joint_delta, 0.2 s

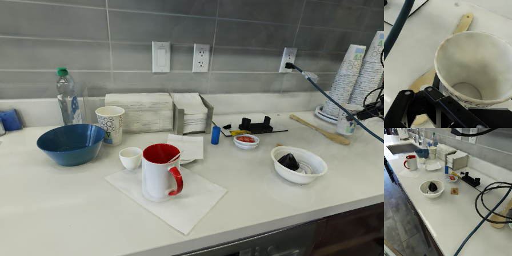R joints -37 37 -32 -103 87 116 52, 435 -558 89, 78 9 -61, 14 -99 3, 77. Camera 217 506 395, 67 -60 -44, -64 -77 8

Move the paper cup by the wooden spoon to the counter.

R522423474477432483570499
